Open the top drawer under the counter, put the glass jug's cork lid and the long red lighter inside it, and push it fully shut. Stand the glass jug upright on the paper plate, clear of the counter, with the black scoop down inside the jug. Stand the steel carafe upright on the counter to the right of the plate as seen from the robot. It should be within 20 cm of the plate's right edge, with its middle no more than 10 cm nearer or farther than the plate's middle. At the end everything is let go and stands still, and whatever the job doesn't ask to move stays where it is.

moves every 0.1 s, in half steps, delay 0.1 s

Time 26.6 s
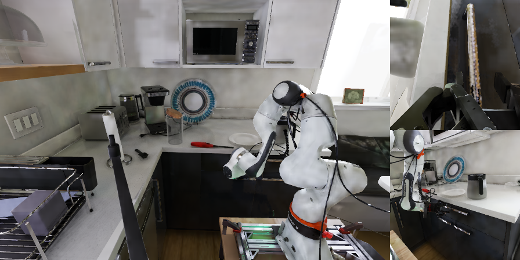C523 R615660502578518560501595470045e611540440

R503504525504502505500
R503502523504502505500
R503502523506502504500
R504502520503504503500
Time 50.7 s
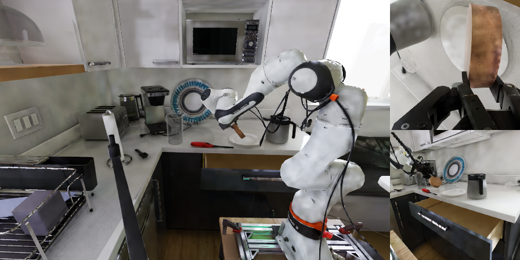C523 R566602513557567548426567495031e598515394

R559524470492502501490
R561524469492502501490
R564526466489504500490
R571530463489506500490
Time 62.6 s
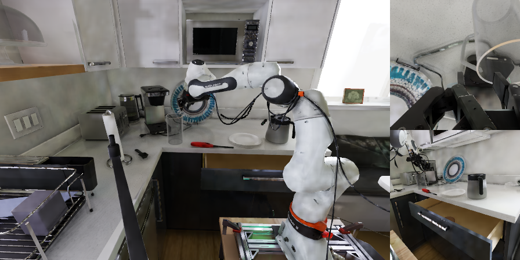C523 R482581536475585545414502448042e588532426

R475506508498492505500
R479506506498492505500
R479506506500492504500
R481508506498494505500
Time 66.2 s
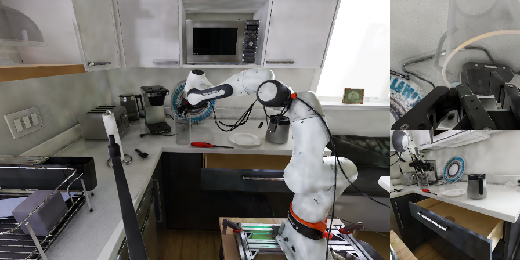C523 R479594539471586543417499445033e585536430

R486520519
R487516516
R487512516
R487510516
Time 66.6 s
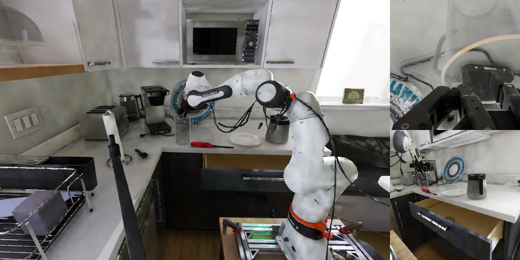C523 R478596539471586542417499445032e585537431

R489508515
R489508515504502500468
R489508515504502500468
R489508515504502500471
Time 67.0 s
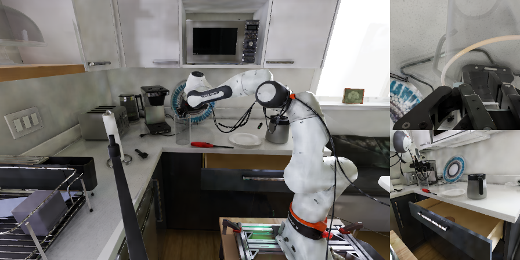C523 R478597539471586543417499445024e585538431

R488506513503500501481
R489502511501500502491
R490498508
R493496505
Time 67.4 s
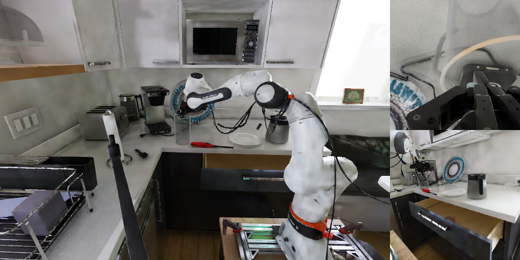C523 R477598541471585544416500445000e584539432

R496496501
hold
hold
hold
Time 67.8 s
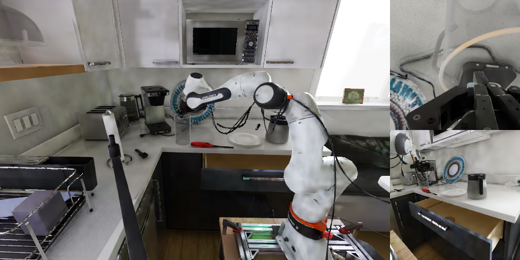C523 R477598542470585544416499445000e584539433

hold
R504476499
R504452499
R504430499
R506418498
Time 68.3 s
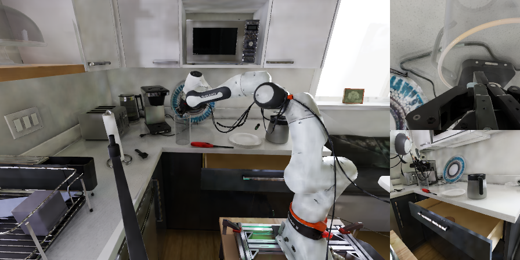C523 R476594542470585544416499446000e584539432

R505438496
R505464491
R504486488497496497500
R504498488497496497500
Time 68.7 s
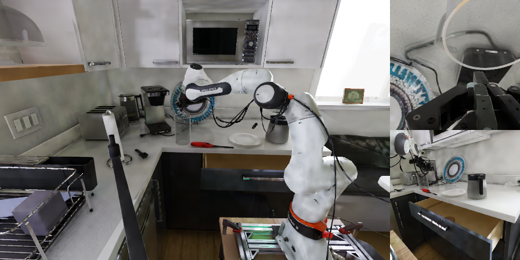C523 R476585543471584546415499447000e583539432

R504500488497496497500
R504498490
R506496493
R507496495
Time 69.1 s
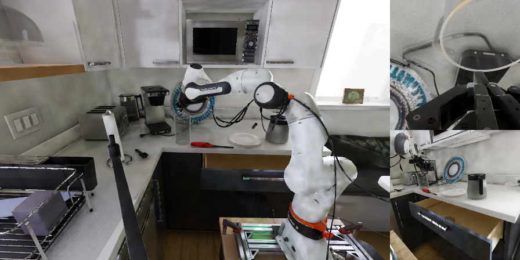C523 R476586542470585544416499445000e583539432

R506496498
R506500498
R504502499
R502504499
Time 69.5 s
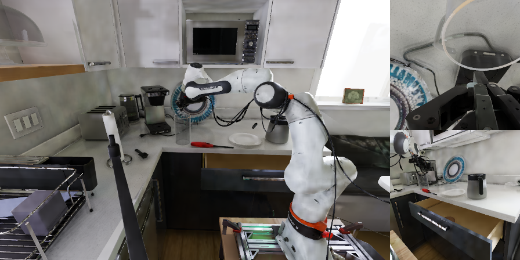C523 R477585542471585544416499445000e583539431

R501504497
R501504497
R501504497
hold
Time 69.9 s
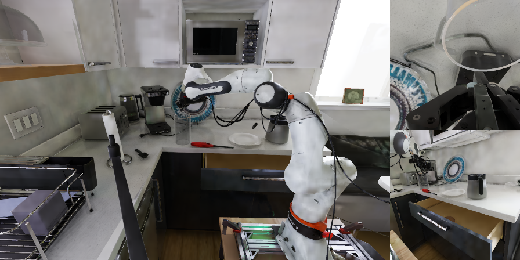C523 R477585541471585544416500445000e583538431

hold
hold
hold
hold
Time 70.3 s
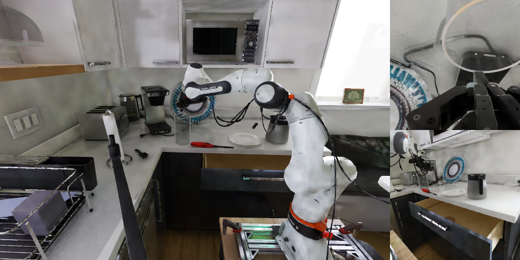C523 R477585541471585544416500445000e583538431

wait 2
R527494493501500502521
R555488487501500502521
R561486484500500500518
R575492477500498500527
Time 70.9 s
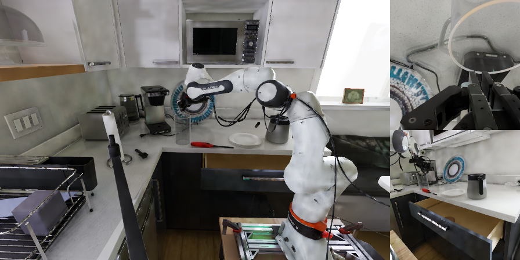C523 R481585541471585544416499446016e585536429

R579500471500496500519
R553532481502496499517
R527558491501496497507
R497566499
